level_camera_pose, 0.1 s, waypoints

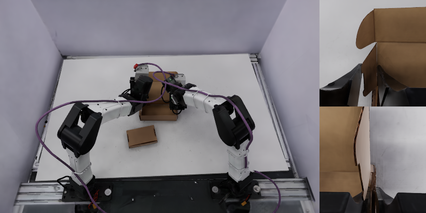R 69 928 564, 1 86 50, 100 -1 -1, 6. L -114 865 629, -10 47 87, 99 11 6, 24. Camera 969, -1 85 52, 100 1 0
R517732391501586550600499499006 L472716407490547587599511506024

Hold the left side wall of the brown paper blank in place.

R518732390502588548600499498000 L474716407494548588600507503024
